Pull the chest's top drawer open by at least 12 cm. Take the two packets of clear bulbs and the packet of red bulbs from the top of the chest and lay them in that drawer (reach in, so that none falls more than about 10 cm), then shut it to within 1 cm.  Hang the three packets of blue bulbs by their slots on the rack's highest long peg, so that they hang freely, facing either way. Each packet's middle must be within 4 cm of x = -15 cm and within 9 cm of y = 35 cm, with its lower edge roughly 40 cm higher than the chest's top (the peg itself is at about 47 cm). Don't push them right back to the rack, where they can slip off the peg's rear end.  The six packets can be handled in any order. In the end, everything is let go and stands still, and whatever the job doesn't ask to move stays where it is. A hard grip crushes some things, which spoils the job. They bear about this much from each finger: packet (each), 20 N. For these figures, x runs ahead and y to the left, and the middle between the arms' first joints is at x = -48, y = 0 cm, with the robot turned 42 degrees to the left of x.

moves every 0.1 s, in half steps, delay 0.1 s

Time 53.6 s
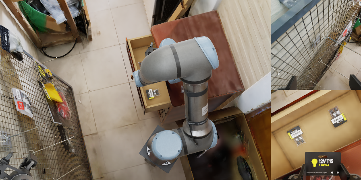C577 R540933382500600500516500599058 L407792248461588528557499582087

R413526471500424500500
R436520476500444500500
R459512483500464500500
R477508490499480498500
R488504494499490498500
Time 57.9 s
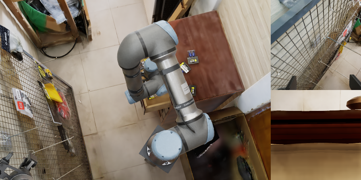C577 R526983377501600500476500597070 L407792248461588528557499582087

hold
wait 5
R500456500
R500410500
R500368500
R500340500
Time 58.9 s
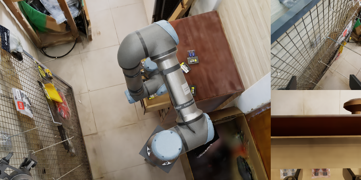C577 R526979377500600500476500597070 L407792248461588528557499582087

R490328497500500497500
R482324496502500493500
R448338492506500478500
R419352489510500464500
R393366486512500453500
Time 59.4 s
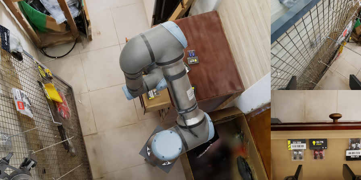C577 R524954377504600500476501597070 L407792248461588528557499582087

R376376486514500446500
R368380485516498442500
R396410489513498455500
R393410491515498453500
R424434493510498467500
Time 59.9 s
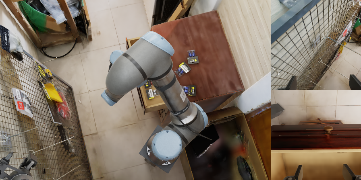C577 R507937375530595506476501597070 L407792248461588528557499582087

R446454496507498477500
R468472497505500486500
R482484499502500493500
R490492500
R496494501
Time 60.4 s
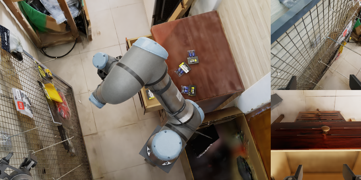C577 R499930375541591510476501597070 L407792248461588528557499582087

R497496502
R498498501
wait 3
R501510502500500497500
R500536507502502486500
R500570513504504469500
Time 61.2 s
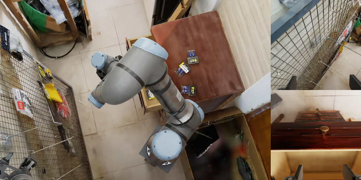C577 R498930375542590510476500597070 L407792248461588528557499582087

R499608518506506452500
R501640522511504439500
R504658522515502431500
R507662520518498428500
R509650516519494435500
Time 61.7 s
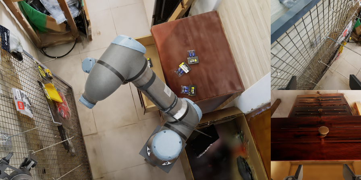C577 R498946378563577512479502598070 L407792248461588528557499582087

R510620510517492449500
R509582506512494466500
R507548502507496480500
R506526501503498490500
R504512499
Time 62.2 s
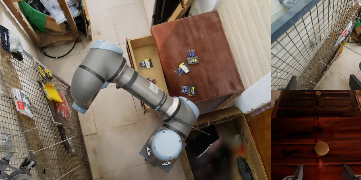C577 R499962380579559519476500597070 L407792248461588528557499582087

R503506498
R503504498
hold
hold
hold
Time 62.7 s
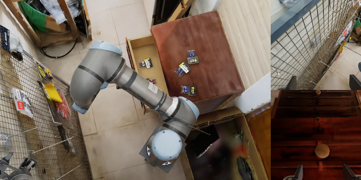C577 R499963379579558520476500597070 L407792248461588528557499582087

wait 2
R511500504
R522500506
R534500509
R544498512
R547498512
R550498512
R548498514
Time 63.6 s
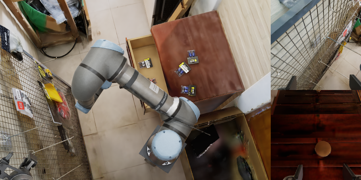C577 R504963381579558520476500597070 L407792248461588528557499582087

R541498511
R541498511
R541498511
R544498512
R547498512
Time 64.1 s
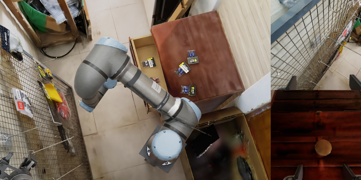C577 R511963382579558520476500597070 L407792248461588528557499582087

R550498512
R550498512
R551498514
R544498512
R544500512
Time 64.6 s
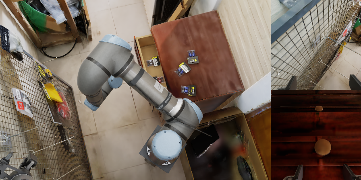C577 R517963384579558520476500597070 L407792248461588528557499582087

R546500510
R547500509
R549500511
R550500510
R551500511
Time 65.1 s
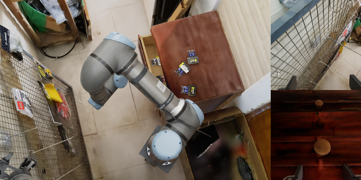C577 R524963386579558520476500597070 L407792248461588528557499582087

R551500511
R544500509
R544500509
R544500509
R547500509
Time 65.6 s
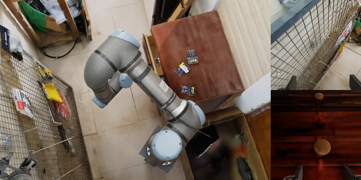C577 R530963387579558520476500597070 L407792248461588528557499582087

R549500511
R551498511
R549498511
R543498510
R536500508
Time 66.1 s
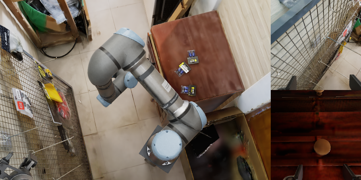C577 R537963389579558520476500597070 L407792248461588528557499582087

R529500505
R525500503
R520500503
R514500502
R485466494500500503500
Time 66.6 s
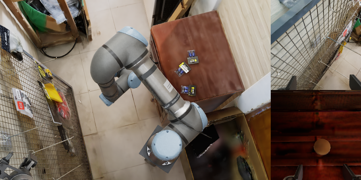C577 R541963390579558520476500597070 L407792248461588528557499582087

R457430487498500507500
R442394484494500522500
R434368483491500537500
R424360480488500547500
R415360477487500555500
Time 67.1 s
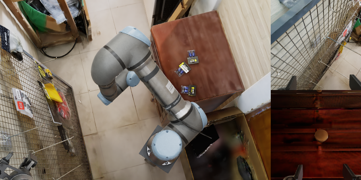C577 R535952389575564518476500597070 L407792248461588528557499582087

R402362474487500558500
R393364471485500559500
R417398478488500547500
R442430484492500532500
R467460490496500518500
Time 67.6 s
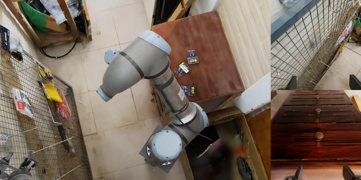C577 R521933385554583513476500597070 L407792248461588528557499582087

R485480494497500510500
R495490496
R499494498
hold
hold
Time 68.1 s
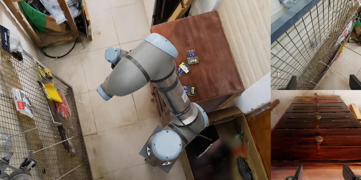C577 R518929384548587512476500597070 L407792248461588528557499582087

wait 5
R504502502499498498500
R508504504496494501500
R512504506491492502500
R517506509487488503500
R523506510484484505500
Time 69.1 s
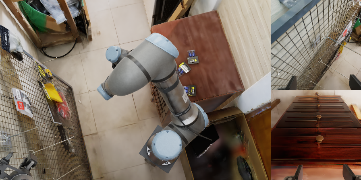C577 R520929384548587511474502597070 L407792248461588528557499582087

R528508514479480506500
R534508514478476507500
R539510518473474508500
R545510519473470511500
R550512522471468512500
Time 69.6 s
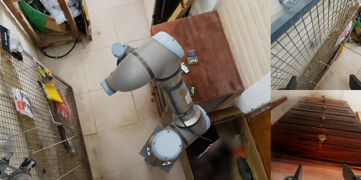C577 R524930386545589506464512593070 L407792248461588528557499582087

R555512523470464513500
R558512523469462516500
R564510524471458517500
R567510525472456519500
R571510527473454521500
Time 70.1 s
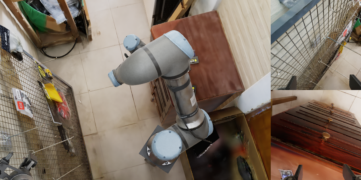C577 R533932390538592500446522581070 L407792248461588528557499582087

R573510527474452522500
R578508526475450524500
R579508525475448524500
R582506525478446524500
R584506524481446525500
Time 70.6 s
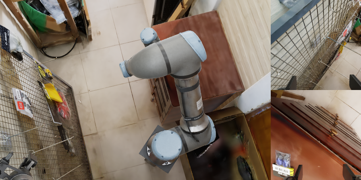C577 R545934393528596495425525561070 L407792248461588528557499582087

R585504523487446525500
R587504522489446526500
R587502522491446524500
R586502520493446523500
R586500517495448524500
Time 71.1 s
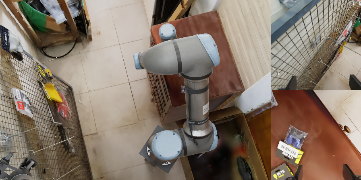C577 R558934396517598493409519536070 L407792248461588528557499582087

R585500516499448521500
R582500515500450520500
R580498512502454519500
R576498510502456516500
R570496509504460515500
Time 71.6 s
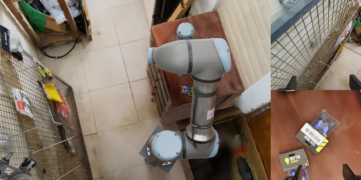C577 R571935398508600495401509510070 L407792248461588528557499582087

R564496509505462514500
R559496508506466511500
R552498505504472509500
R544498504505476506500
R534498504505482506500
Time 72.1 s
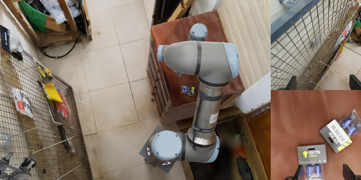C577 R580934399502600498400502491070 L407792248461588528557499582087

R524498505504486505500
R515498503502492503500
R508498504
R504498502
hold
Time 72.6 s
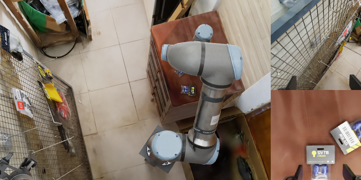C577 R584934399500600500401500485070 L407792248461588528557499582087

hold
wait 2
R498512501
R500524500
R500536500
R502544499
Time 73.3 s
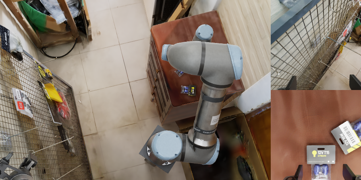C577 R584935400500600500401500485070 L407792248461588528557499582087

R502546499
R503546498
R502538496
R500532497
R500524497
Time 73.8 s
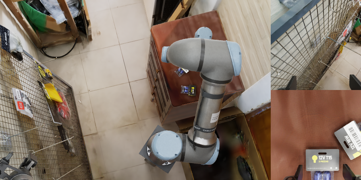C577 R584941399500600500401500485070 L407792248461588528557499582087

R500516500500498500488
R500510500500498500488
R500506500500500500488
R500504500
hold
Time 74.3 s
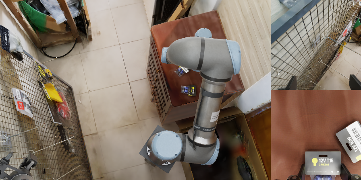C577 R584944399500600500401500484059 L407792248461588528557499582087

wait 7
R500490497
R500478497
R487454490
R475430481
R475438484
